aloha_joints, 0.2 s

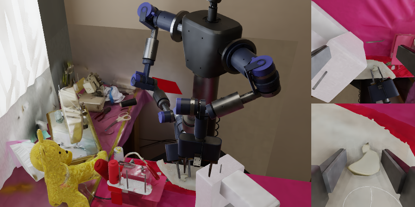R joints 129 -107 -146 -58 21 55 6, 272 247 28, 24 56 -79, 92 -39 0, 46. L joints 26 105 -121 -105 68 144 7, 410 486 334, 0 1 -100, 69 -73 -1, 90. Camera 1116 1241 1359, -46 -69 -56, -83 56 0
[0.446, 1.829, -2.113, -1.841, 1.182, 2.518, 0.116, 1.00, 2.257, -1.871, -2.541, -1.014, 0.360, 0.953, 0.101, 0.51]

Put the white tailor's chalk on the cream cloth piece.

[0.446, 1.829, -2.113, -1.841, 1.182, 2.518, 0.116, 1.00, 2.258, -1.868, -2.540, -1.016, 0.370, 0.953, 0.087, 0.63]
